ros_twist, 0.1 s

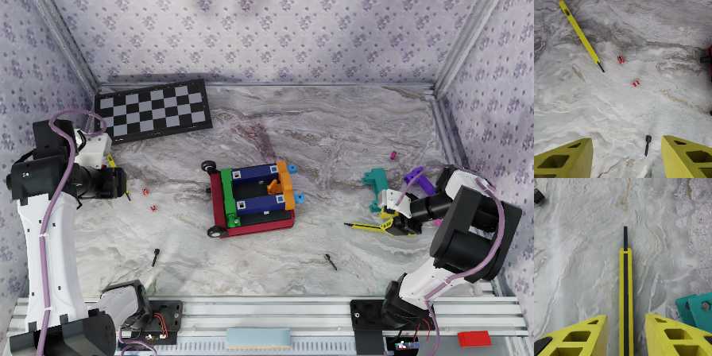R 224 -307 55, 9 63 -77, 99 -15 0, 23. L 226 340 255, 47 1 -88, 2 -100 0, 42. Camera -170 -2 953, 50 0 -86, 0 -100 0

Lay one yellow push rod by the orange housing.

right_twist: {linear: {x: 0.006, y: 0.029, z: -0.082}, angular: {x: -0.04, y: 0.02, z: -0.05}}
right_gripper: {position: 0.024}
left_twist: {linear: {x: 0.000, y: 0.000, z: 0.000}, angular: {x: 0.00, y: 0.00, z: 0.00}}
left_gripper: {position: 0.042}
